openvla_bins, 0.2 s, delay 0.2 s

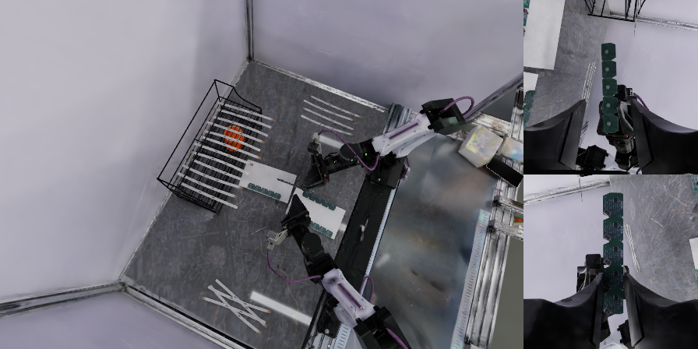R 153 36 1006, -93 33 16, 26 30 92, 23. L 116 97 984, -42 -76 50, -15 -49 -86, 53. Camera 1142, 1 -31 -95

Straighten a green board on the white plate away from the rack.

121 125 140 156 135 121 0 138 136 134 104 115 138 172
